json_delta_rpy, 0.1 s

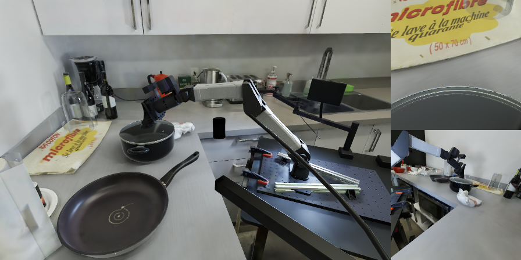R 660 60 152, 88 8 -46, 9 -100 0, 41. Camera 147 779 543, 33 -83 -45, -93 -36 0

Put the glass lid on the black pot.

{"arm": {"position": {"x": -0.2, "y": -0.3, "z": 0.2}, "rotation": {"roll": -0.1, "pitch": 0.0, "yaw": -0.1}, "grip": 0.00}}
